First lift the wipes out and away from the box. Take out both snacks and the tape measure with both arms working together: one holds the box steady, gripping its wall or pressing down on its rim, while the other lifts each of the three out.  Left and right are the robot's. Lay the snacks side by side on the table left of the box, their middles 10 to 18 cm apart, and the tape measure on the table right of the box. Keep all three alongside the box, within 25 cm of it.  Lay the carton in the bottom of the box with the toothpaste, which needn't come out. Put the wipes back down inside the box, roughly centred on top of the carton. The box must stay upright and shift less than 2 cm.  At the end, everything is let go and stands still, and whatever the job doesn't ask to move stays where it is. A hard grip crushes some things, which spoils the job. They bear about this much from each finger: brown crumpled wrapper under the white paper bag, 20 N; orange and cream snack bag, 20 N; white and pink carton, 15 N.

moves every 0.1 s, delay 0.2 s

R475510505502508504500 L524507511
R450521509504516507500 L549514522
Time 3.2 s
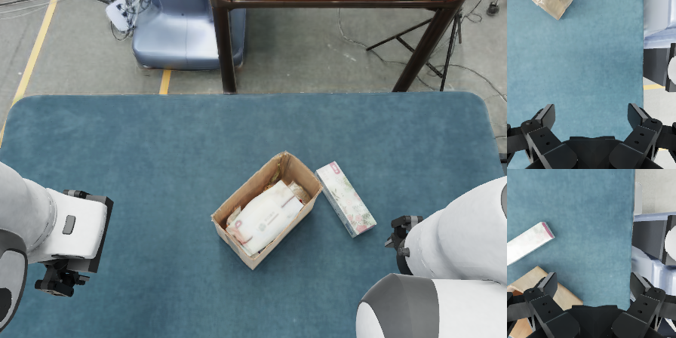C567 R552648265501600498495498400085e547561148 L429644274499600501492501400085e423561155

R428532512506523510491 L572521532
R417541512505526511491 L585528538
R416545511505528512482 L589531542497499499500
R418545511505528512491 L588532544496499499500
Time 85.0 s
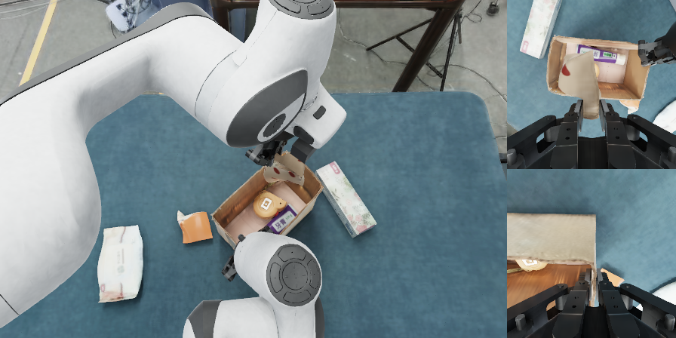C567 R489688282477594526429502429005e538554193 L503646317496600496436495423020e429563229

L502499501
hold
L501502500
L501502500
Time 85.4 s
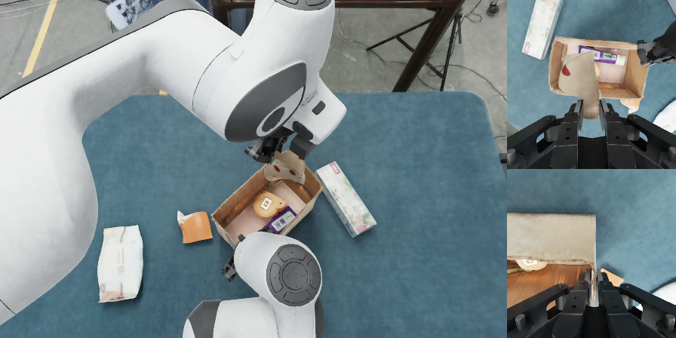C567 R488688282477594526430503429005e538554193 L504644318497600496436495424020e429563229

L501502500
L501501500
L501501501
L501500501
hold
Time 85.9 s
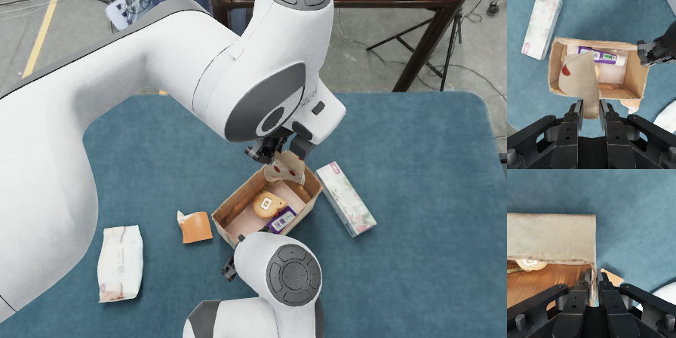C567 R488688282477594526430503429005e538554193 L504645318497600496436495424020e429563229

hold
L485497503496489500500
L468495506492477500500
L453492509489467500500
L445491512488462500500
L443490512487460500500
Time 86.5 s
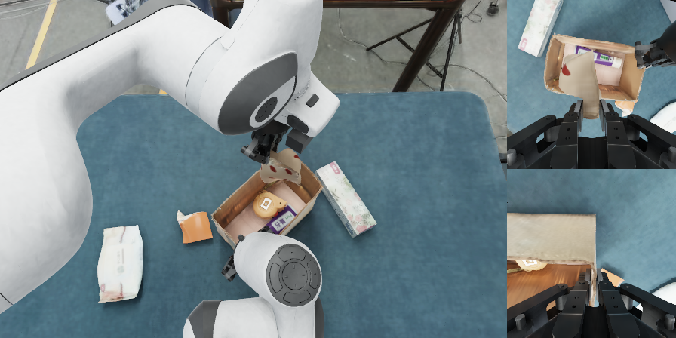C567 R488688282477594526430503429005e538554193 L498644318498599489447490416020e428563230

L444490510487459500500
L447490509487459500500
L449490509487459500500
L449490509486459500500
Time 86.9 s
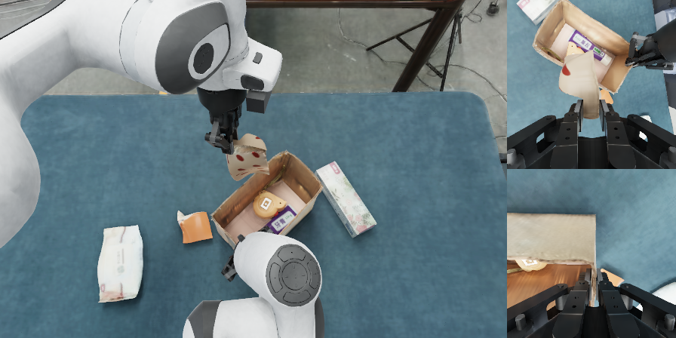C567 R488688282477594526430503429005e538554193 L480641322506597476483477404020e423564231

L449490509486459500500
L449491510486459499500
L449491510486459499500
L451497510485459498500
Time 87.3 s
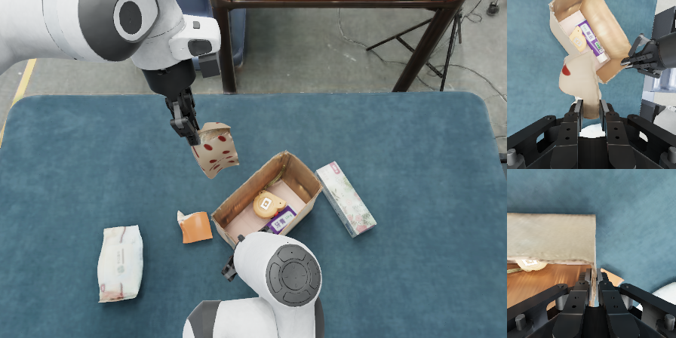C567 R488688282477594526430503429005e538554193 L464639325517593467521464409020e418565232

L453502509484459497500
L459517508483461493500
L464529507483463489500
L475545504483468485500
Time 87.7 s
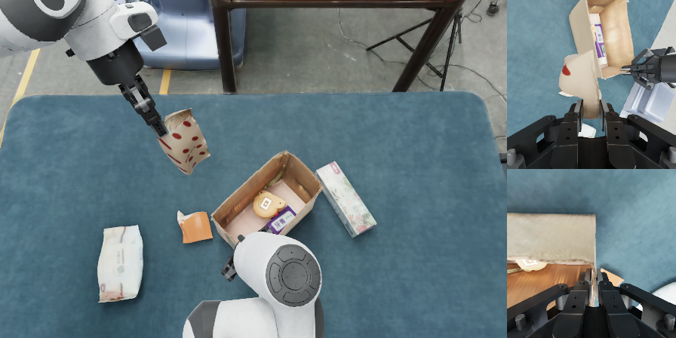C567 R488688282477594526430503429005e538554193 L449639328535587464551451430020e411567234

L483557503484472482500
L491565502486474481500
L495567501487476481500
L496566501488477481500
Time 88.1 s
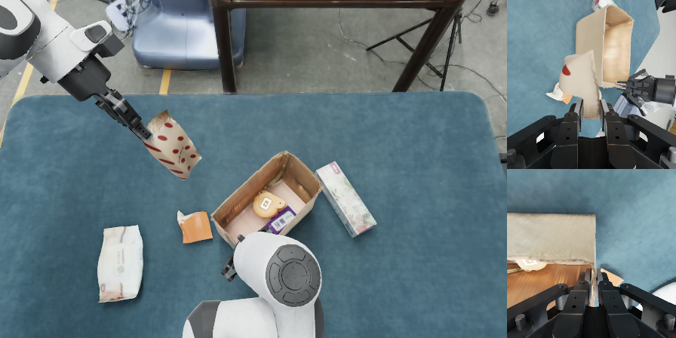C567 R488688282477594526430503429005e538554193 L442652329559572464556431454020e402572238

L494563500488478481500
L493562501489479481500
L491561501490479480500
L491561502491480481500
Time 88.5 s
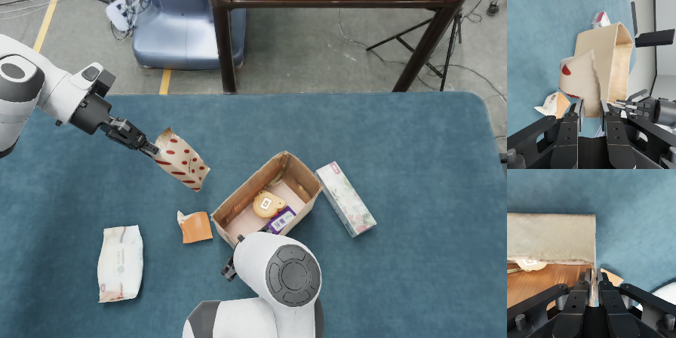C567 R488688282477594526430503429005e538554193 L441672330579553470548415476020e392582243

L491561502491480481500
L493550502493485486500
L496538502496490491500
L497526503499494496500
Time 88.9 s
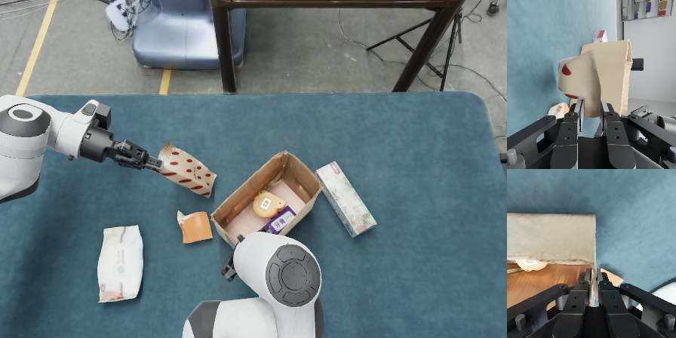C567 R488688282477594526430503429005e538554193 L439692329592534481533406493020e383594248

L497518506500496500500
L497509507501497502500
L496504506501497502500
L498503505501498503500
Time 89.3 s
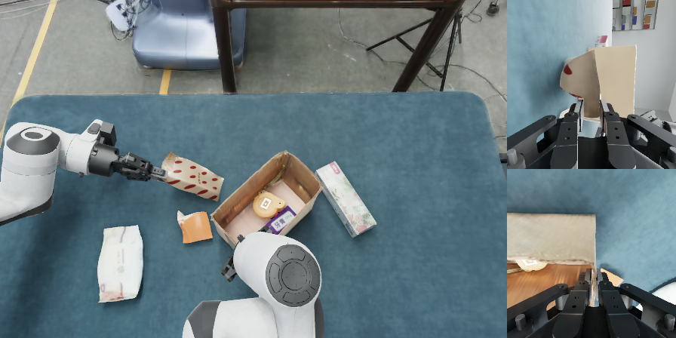C567 R488688282477594526430503429005e538554193 L439700329594529483528404496020e379601250

L499503504502498504500
L501508504502498507511
L503513503502498509511
L504520501502499511525
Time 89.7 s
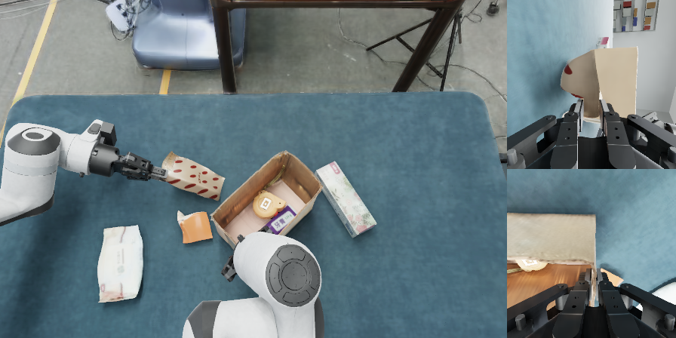C567 R488688282477594526430503429005e538554193 L439700330594530484529405495021e379602250

L504526497502499513515
L502530494502500514526
L501532492502500515514
L498523491502501512524
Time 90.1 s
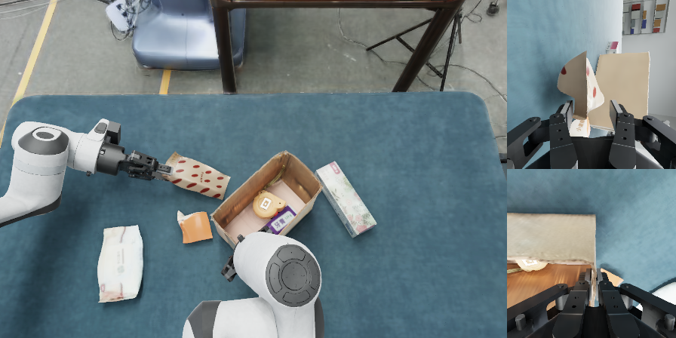C567 R488688282477594526430503429005e538554193 L442706332592537487536407495047e381602252

L495514491501502510512
L492506491501502507511
L490503492501501507500
L490503493501501506500
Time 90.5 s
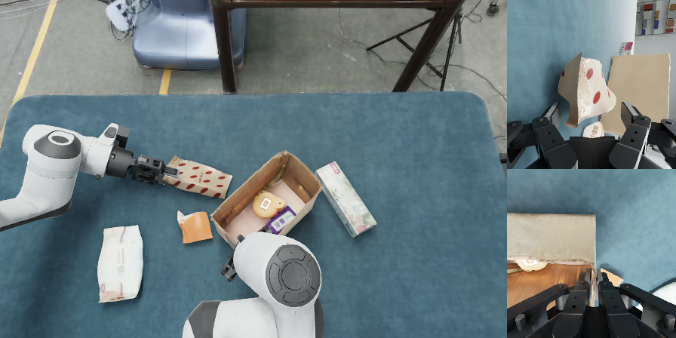C567 R488688282477594526430503429005e538554193 L444711332590542487541409494070e383602253

L490502493501501506500
L492500493501501505500
L495498493500501504500
L497498494
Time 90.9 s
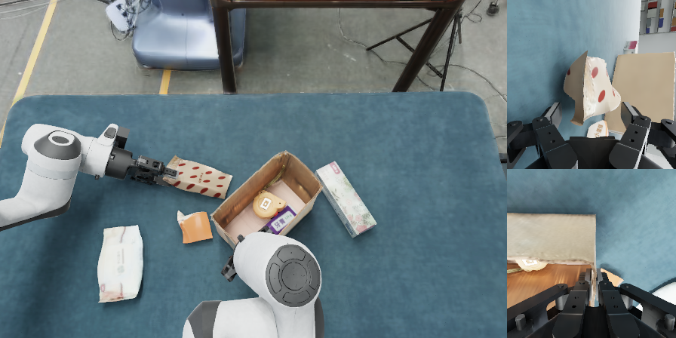C567 R488688282477594526430503429005e538554193 L442712331588545487544411493070e384601253

L499498496
hold
hold
L501502502
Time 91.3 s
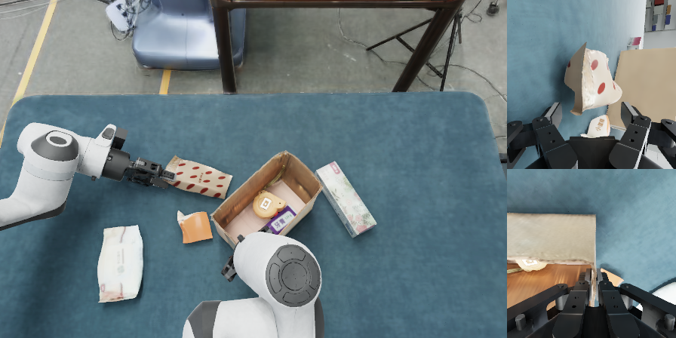C567 R488688282477594526430503429005e538554193 L441712329587547486547412492070e384599252

L501501503
L501501503
L501501503
L501501503
L501501503
L501501503
L488500505
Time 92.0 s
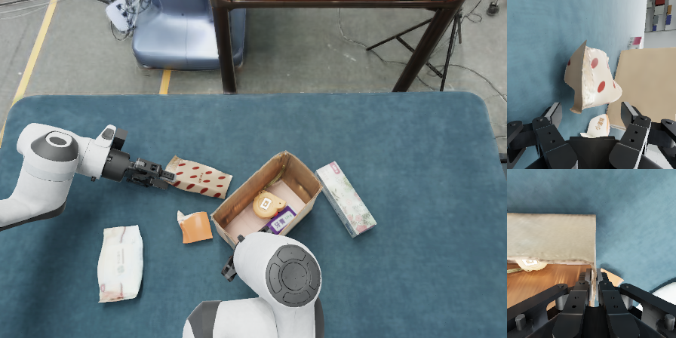C567 R488688282477594526430503429005e538554193 L441712329587547486547412493070e384599251

L475499507
L467488508501500501500
L464476506500500502500
L473454503501501506500
L483435500501502511500
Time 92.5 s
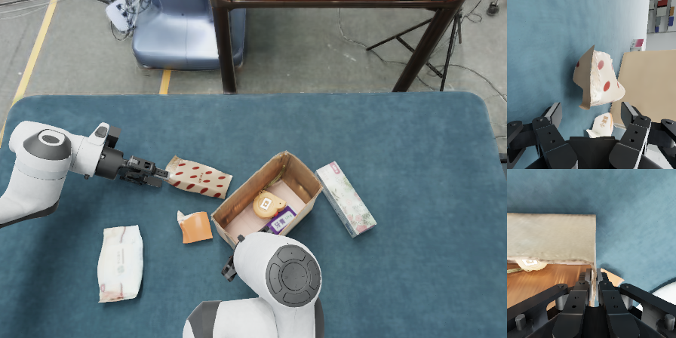C567 R488688282477594526430503429005e538554193 L434711332586549488548413493070e383597250

L506423496505511514500
L525419490509519517500
L549433484513530515500
L565450482516538514500
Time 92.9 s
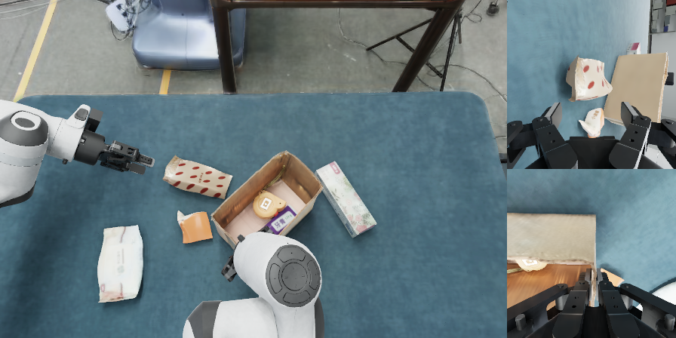C567 R488688282477594526430503429005e538554193 L431693335580558486556418485070e387589246

L574465482517543511500
L575473484518546509500
L573474487518547507508
L569472490518548506508
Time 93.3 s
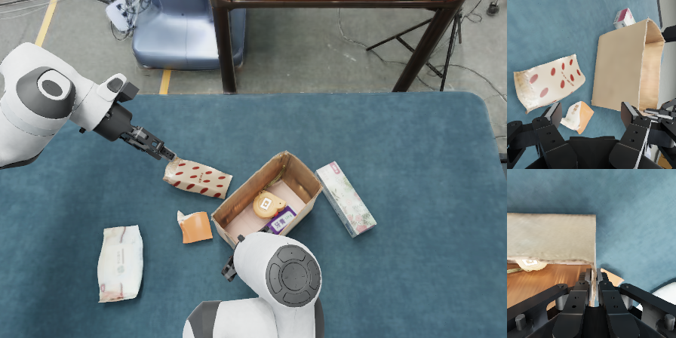C567 R488688282477594526430503429005e538554193 L452679331562572469555432451070e399579245

L564473490519548506515
L561475489519547506507
L554483484520546505507
L547490479520544505500
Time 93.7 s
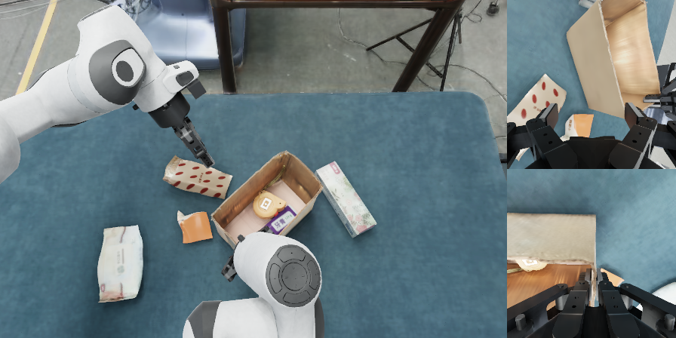C567 R488688282477594526430503429005e538554193 L474673329538584461529449419085e411578247

L537499473521542505500
L531506471523540505500
L526512465524540505500
L522516461524539505500
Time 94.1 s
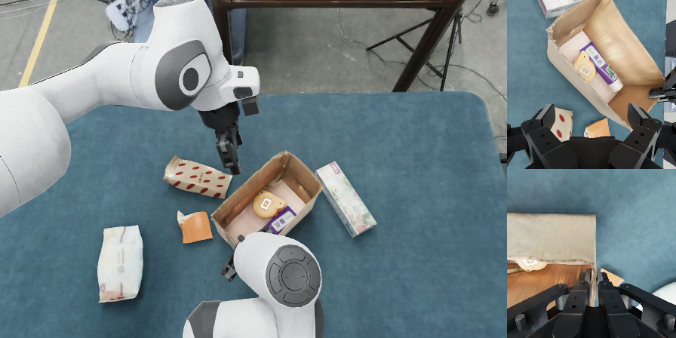C567 R488688282477594526430503429005e538554193 L490671325520593468493469405085e419575246

L520517459525539506500
L518517459525539506500
L507512468518528506500
L497507477511517505500
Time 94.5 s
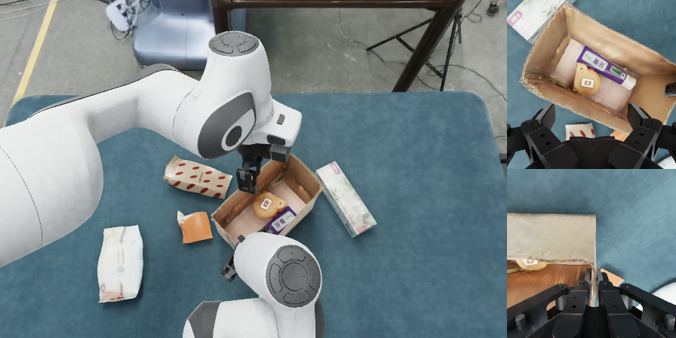C567 R488688282477594526430503429005e538554193 L502676315509599490455495411085e424568238

L489503489505509504500
L487501497503505503500
L488501499502504502500
L489502499501503502500
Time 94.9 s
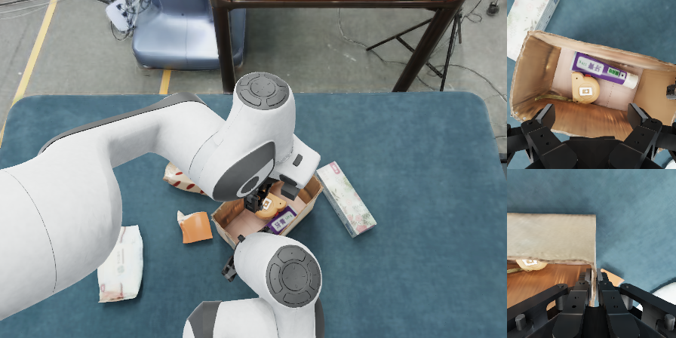C567 R488688282477594526430503429005e538554193 L503677311505600495447499415085e427565233

L490502498
L493501497
L497499497
L500499497
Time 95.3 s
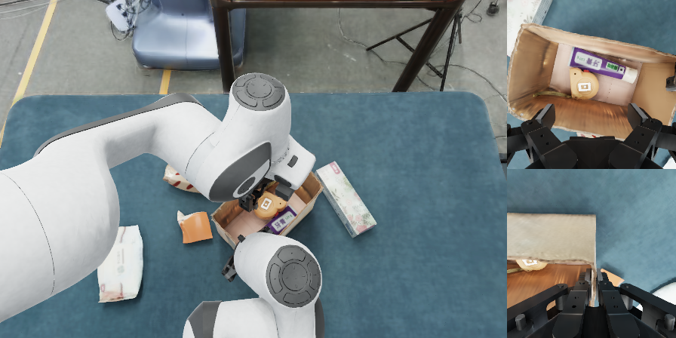C567 R488688282477594526430503429005e538554193 L500678312504600496445499416085e427565232

L501499498
L502499499
L503500499
L503500499
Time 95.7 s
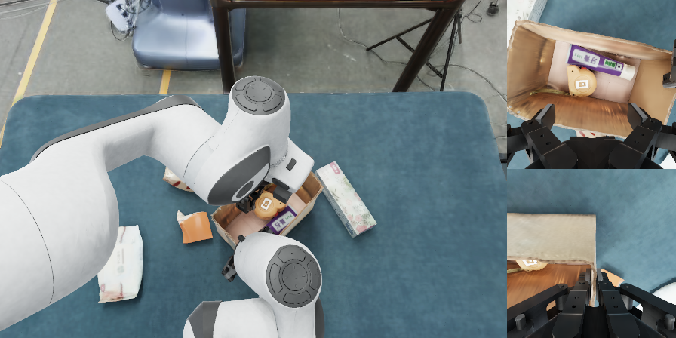C567 R488688282477594526430503429005e538554193 L499677311503600497445499417085e427564231

L503501499
L503501499
L503501499
L503501499
L506517501498499500500
L509534502497499501500
L511550504496499501500
L513561507495499502500
L514565510495498502500
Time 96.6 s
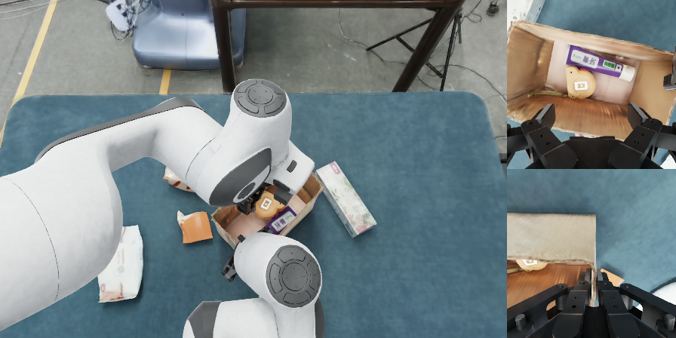C567 R488688282477594526430503429005e538554193 L500682310502600496445497417085e428566234

L515565514495498503500
L513557516497498502500
L511549516498498502500
L508539515
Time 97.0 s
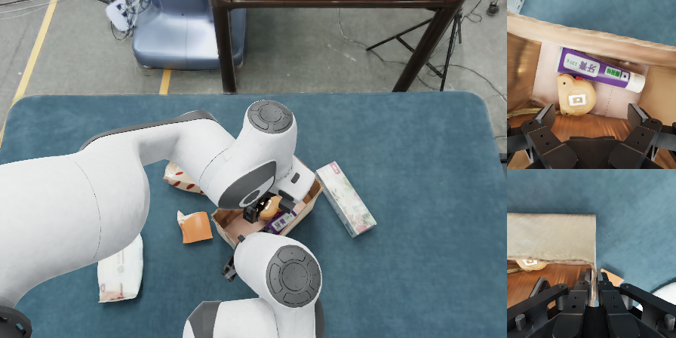C567 R488688282477594526430503429005e538554193 L503699310500599490445491417085e429574245

L505531514
L503527513502498502500
L502526512502499502500
L502526511502499502500
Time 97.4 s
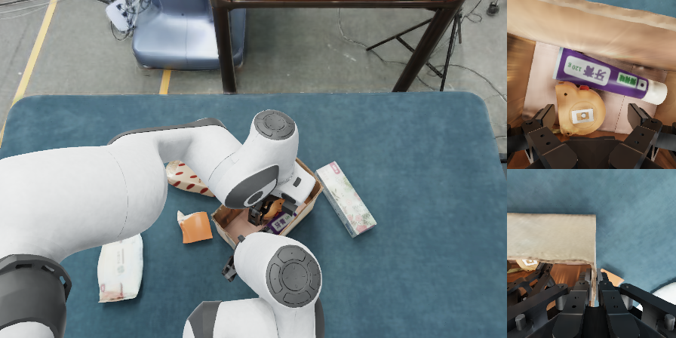C567 R488688282477594526430503429005e538554193 L504710311500599487445489417085e431581252

L503526510502499502500
L503520510502498502500
L503515510502498502500
L503509511503499501460
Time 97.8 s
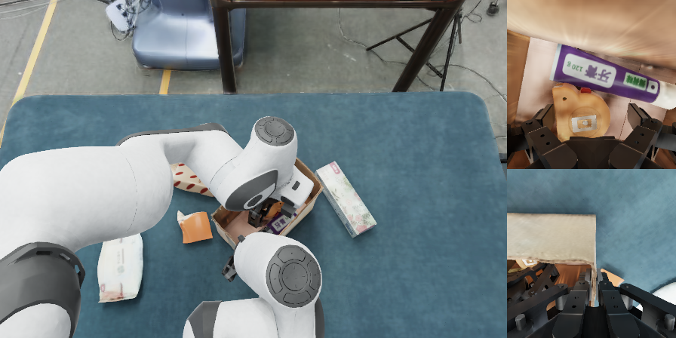C567 R488688282477594526430503429005e538554193 L504715311500599487445489417085e432584254

L502506511503499501460
L502505511503499502460
L500506508502499502460
L500506506501499502460
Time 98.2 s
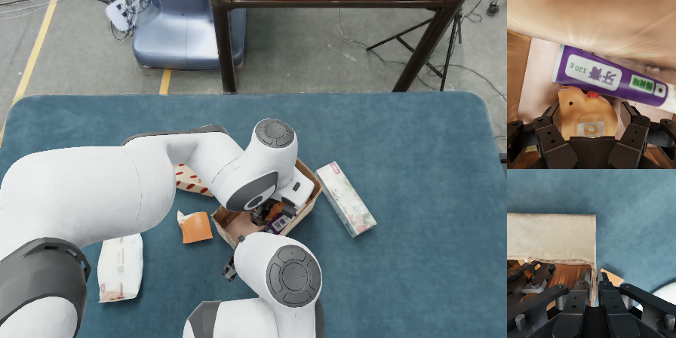C567 R489688282477594526430503429005e538554193 L505716312500599488445490417062e432585255

L500506506501499501460
L500506506500499501460
L499506505
L499506505
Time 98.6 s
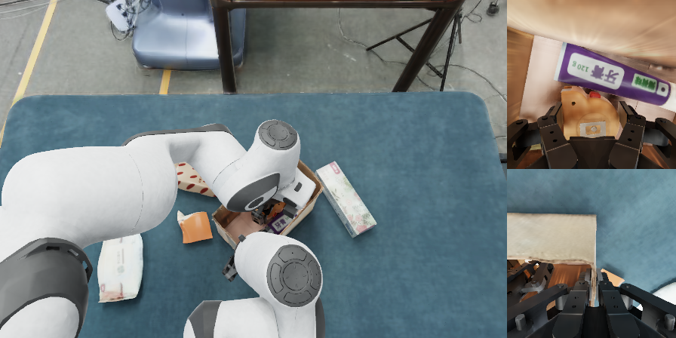C567 R489688282477594526429503429005e538554193 L505716312499599490446491417062e432585255

L499506505
L499506505
L499506505
L499506505
L499506505
L499506505
L495505500500498500490
L490504495500496500490
L487504490500495500490
L483503485500495500490
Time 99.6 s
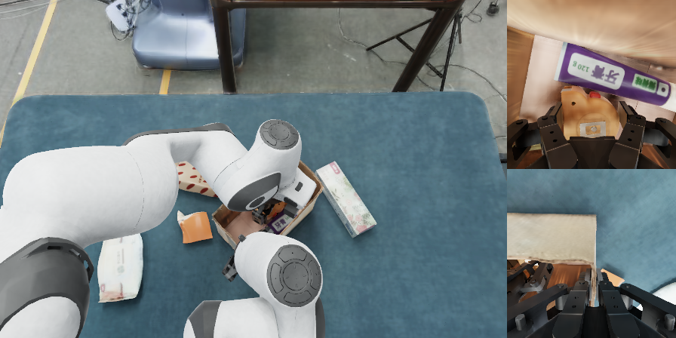C567 R489688282477594526429503429005e538554193 L505716312498599489447490416062e432585255

L482503481500496500490
L481503477499497500490
L481503473
L481503469
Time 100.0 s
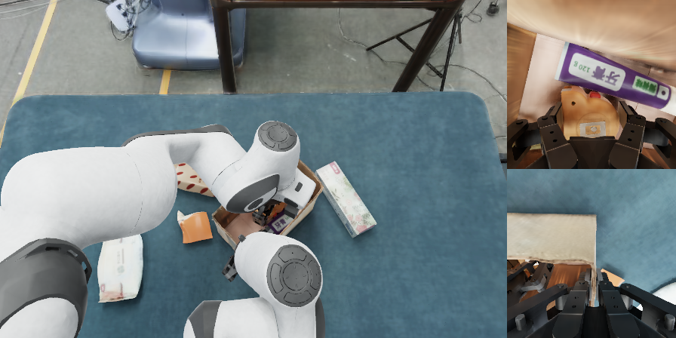C567 R489688282477594526430503429005e538554193 L505716312500600491449492414062e432585255

L482503470
L483503472
L484503474
L485502476
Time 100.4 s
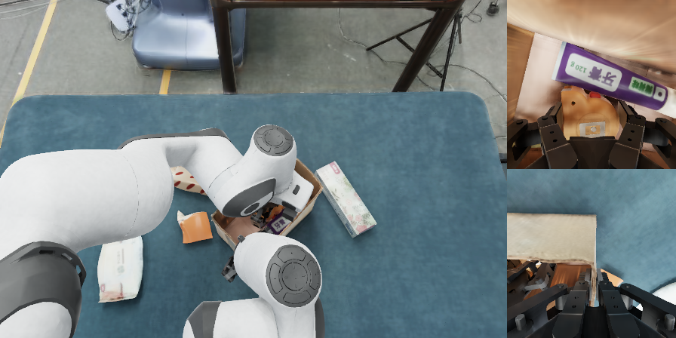C567 R488688282477594526430502429005e538554193 L504716310500600491451492413062e431584254

L485491480
L486480485
L491466492
R501500502 L497452499
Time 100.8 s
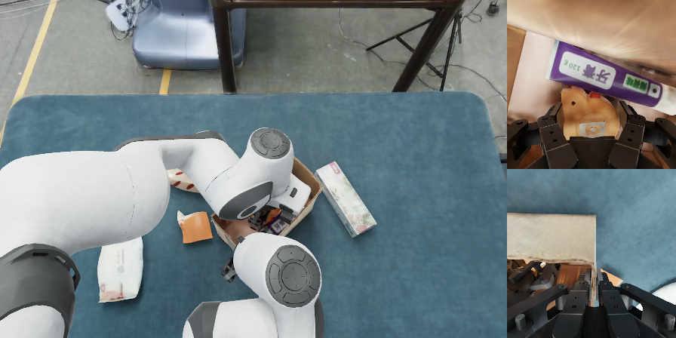C567 R488688282477594526430502429005e538554193 L501716308500599490451491413062e430582252

R501500502 L504432503499503501490
R501500502 L508419504500504501490
R501500502 L510410505500505500490
R501500502 L512407506500505500490
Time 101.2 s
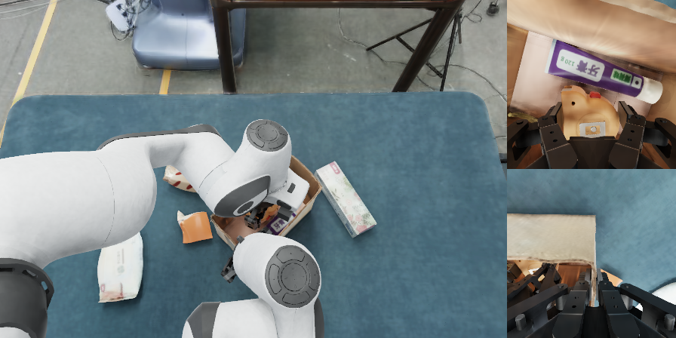C567 R488688282477594526430503429005e538554193 L501704308499599490452490413062e428577247

R501500502 L512407506499505500490
R501501501 L512409506498505499490
L510433504498505498490
L507457502498504497490
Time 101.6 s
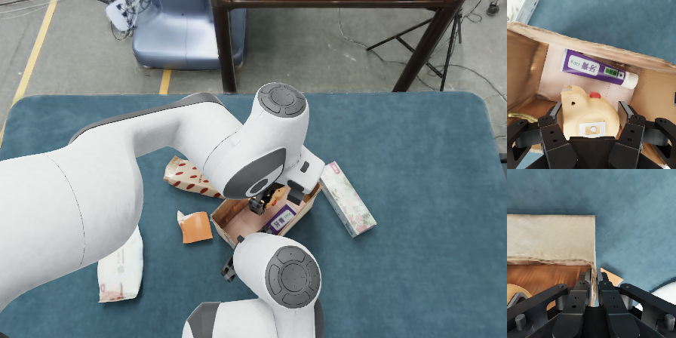C567 R488687282477594526430503429005e538554193 L504680311497600491449491414062e428569239

L505478499498503497490
L505490494496503497490
L506493491495503497490
L507493491495503497490
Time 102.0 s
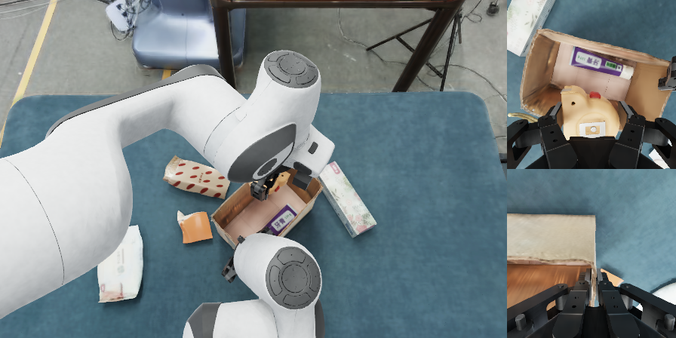C567 R488688282477594526430503429005e538554193 L503671313496600493449492414062e429566235

L507492493496503497490
L506493496498502498490
L504494499
L501496500
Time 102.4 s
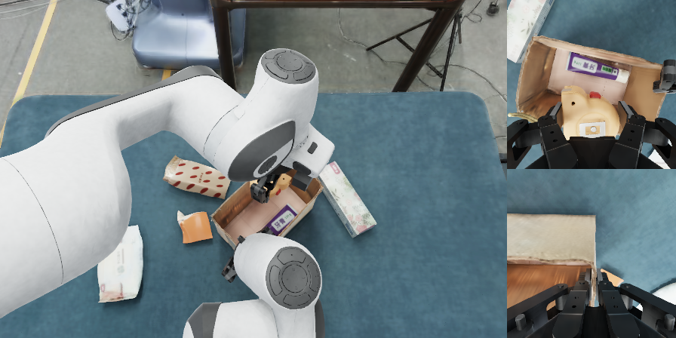C567 R489688282477594526430503429005e538554193 L505670311499599489447490416062e429566235

L499498500
hold
hold
hold
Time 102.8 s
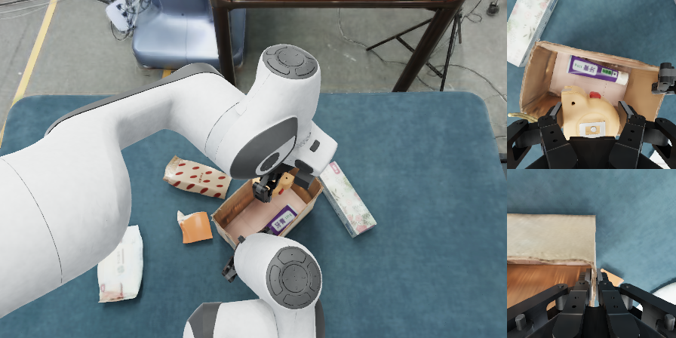C567 R489688282477594526430503429005e538554193 L505669311499599489446490416062e429567236

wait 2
L496520498498500502490
L492541496496499504490
L490561494495499505490
L490576495494499505490
L492579496496499504490
L495576497498499503490
L495568496
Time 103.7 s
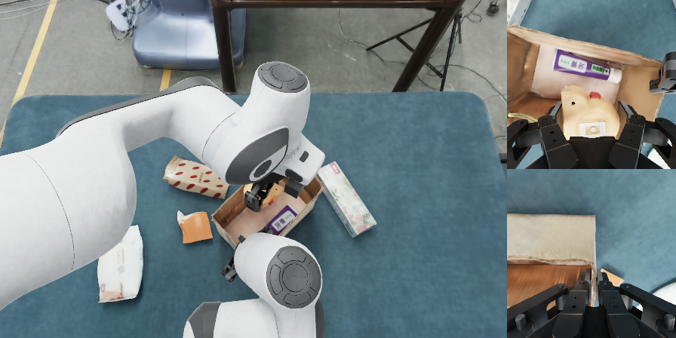C567 R489688282477594526430503429005e538554193 L500683308494598481447481417062e428570240

L494560495
L494554495503499502490
L493551495503499502490
L496545497504499502490
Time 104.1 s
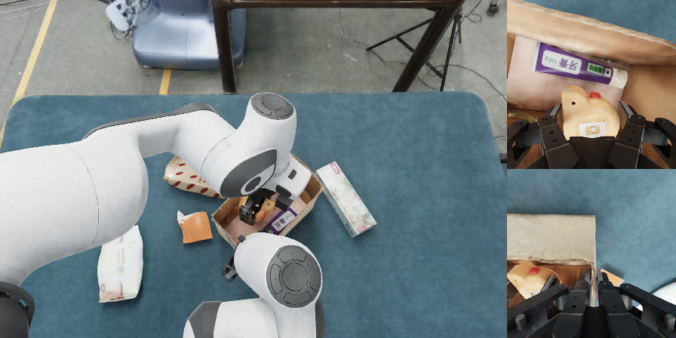C567 R489688282477594526430503429005e538554193 L497700305494597478447478418062e427576247

L498541499504499501490
L502535499504500501490
L505530498504500501490
L509524496504500501490
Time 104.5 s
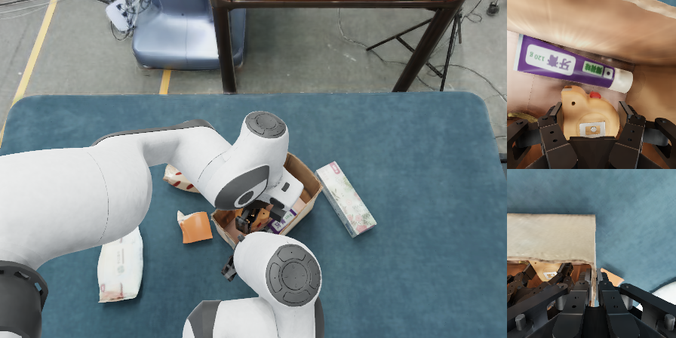C567 R488688282477594526429502429005e538554193 L494709303494597478448478418062e427579250

L513519494504500501490
L515515493504500501490
L515514493504500501490
L512513495504500501490
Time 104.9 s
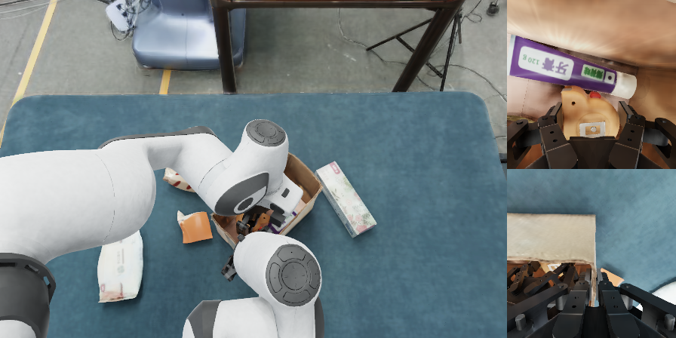C567 R488688282477594526429502429005e538554193 L496711301494597478448478418062e428580251

L509513496504500501490
L506512500503500501490
L505511502503500501490
L504503509503500501490
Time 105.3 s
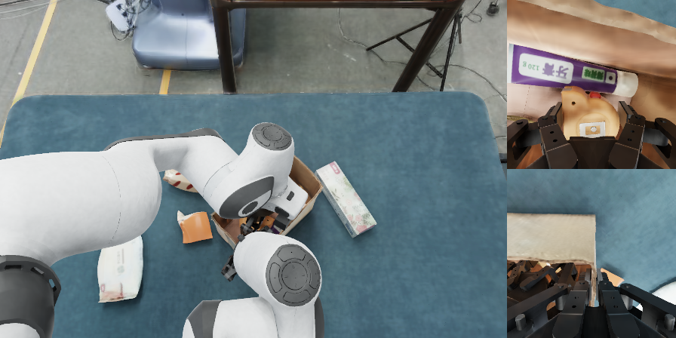C567 R488688282477594526429502429005e538554193 L497711300493597478448478418062e429580251

L502495516503500501490
L507477521503500501490
L510462522
L514449520
L516441517502501500490
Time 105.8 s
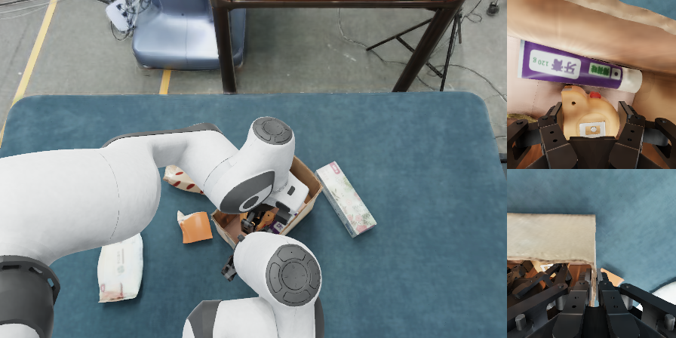C567 R488688282477594526429502429005e538554193 L498707305493598480449479417062e429579250

L515434512504501498490
L513430509505501497490
L509426505507501496490
L506425503507502496490
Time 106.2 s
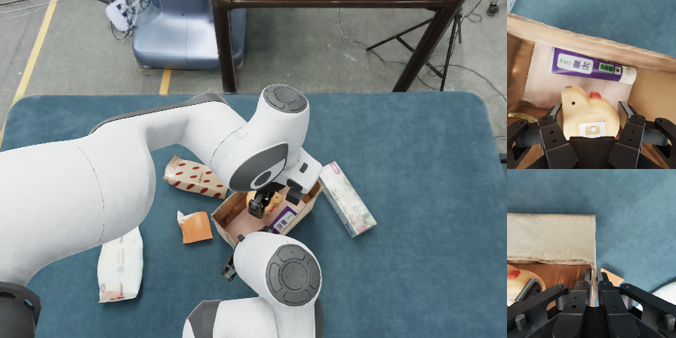C567 R488688282477594526429502429005e538554193 L503688309495598483448483416062e429573244

L502448501506501498490
L499471500504501499490
L498493499
L499506498
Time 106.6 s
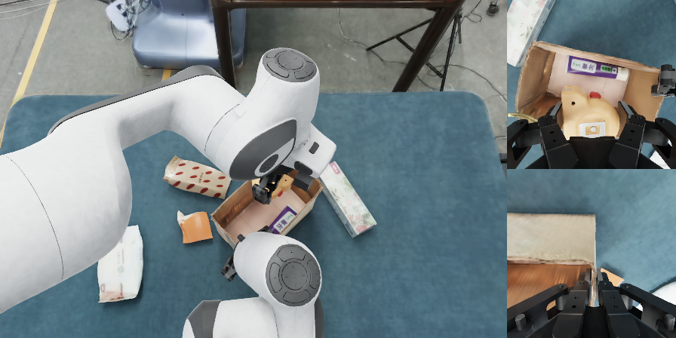C567 R488688282477594526429502429005e538554193 L505667311498599490447491416062e429566235

L499510498
L500509499
L502506500
L504504502
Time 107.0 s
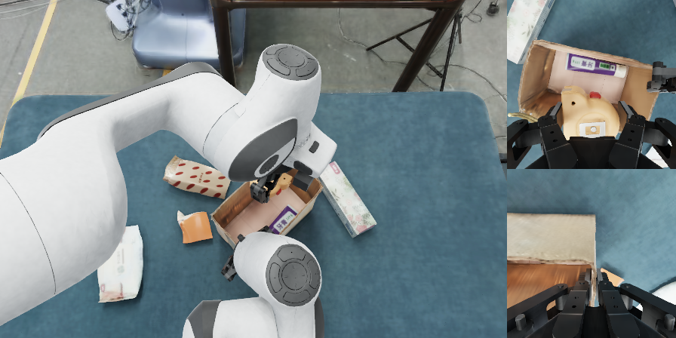C567 R488688282477594526430502429005e538554193 L504668310497599490446490416062e429565233

L505502503
L505502502
L503501502
L502500501
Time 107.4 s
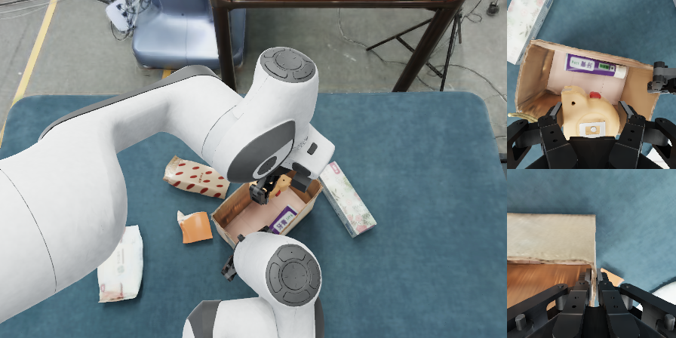C567 R488688282477594526430502429005e538554193 L504669310499599490446490416062e429565233

hold
hold
hold
hold
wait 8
